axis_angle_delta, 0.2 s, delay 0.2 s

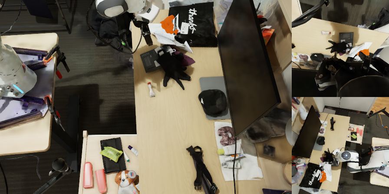R 625 85 253, 26 4 -97, -14 99 0, 88. Camera 524 -660 1140, 6 44 -90, 99 -10 1

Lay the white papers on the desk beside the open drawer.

position: 11.3 9.1 -5.1; rotation: 0.13 -0.57 0.81 1.2
